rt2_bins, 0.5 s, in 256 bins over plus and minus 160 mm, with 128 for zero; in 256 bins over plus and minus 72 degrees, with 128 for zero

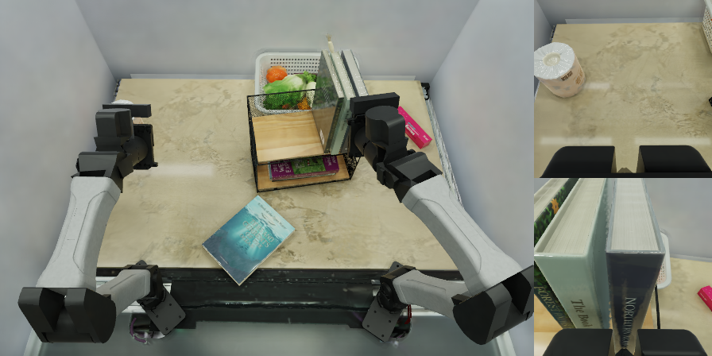R 336 -191 259, 88 13 -47, 16 -99 3, 0. L 295 309 216, 73 1 -69, 1 -100 -1, 0. Camera -158 14 939, 49 0 -87, 1 -100 1

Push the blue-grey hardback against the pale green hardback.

0 101 124 127 128 129 129 255 128 128 128 128 128 128 255
